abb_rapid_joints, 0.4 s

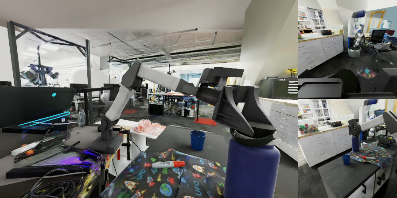R joints -17 123 102 4 52 14, 519 -288 224, 34 -92 -18, -94 -34 0, 74. Camera 271 -539 319, -6 99 -11, 100 7 1
MoveAbsJ [-16.7,123.1,101.6,4.4,52.0,13.8], vmax, fine, tool0;
g_MoveTo 74.0;

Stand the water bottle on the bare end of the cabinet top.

MoveAbsJ [-16.6,123.7,102.0,3.3,52.4,13.6], vmax, fine, tool0;
g_MoveTo 71.9;
